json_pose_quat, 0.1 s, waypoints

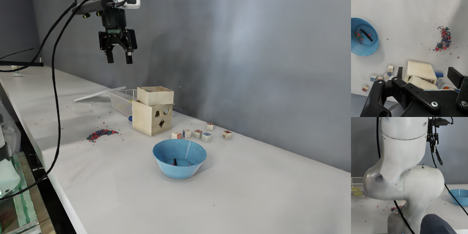R 387 -134 320, 11 -2 -99, -25 97 -5, 88. Camera 64 -729 359, 68 65 -33, 71 -71 6
{"arm": {"position": [0.387, -0.134, 0.320], "rotation": [0.054, -0.129, 0.990, -0.018], "gripper": 0.088}}

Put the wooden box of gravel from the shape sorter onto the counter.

{"arm": {"position": [0.398, -0.133, 0.318], "gripper": 0.048}}
